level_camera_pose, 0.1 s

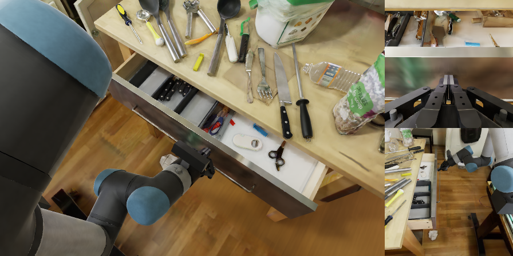R 38 690 266, 47 61 64, 81 1 -59, 1. Camera 833, 0 89 45, 100 0 0
R510673317547561564581501441001

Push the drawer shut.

R512673320547559566581500441000
